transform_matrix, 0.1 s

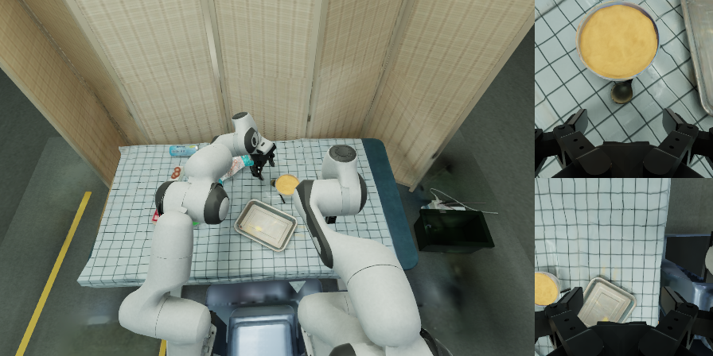R 337 -244 316, 2 -2 -100, -100 -3 -2, 85. L 655 -43 80, -22 -32 -92, -82 57 0, 85. Camera -138 -46 1253, 54 0 -84, -2 -100 -1
right matrix: 0.030 -0.999 0.023 0.337 -0.999 -0.031 -0.022 -0.244 0.023 -0.022 -0.999 0.316; gripper: 0.085
left matrix: -0.526 -0.820 -0.224 0.655 -0.756 0.572 -0.320 -0.043 0.390 0.001 -0.921 0.080; gripper: 0.085

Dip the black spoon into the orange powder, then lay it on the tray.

left matrix: -0.528 -0.816 -0.236 0.655 -0.745 0.578 -0.332 -0.044 0.407 0.000 -0.913 0.077
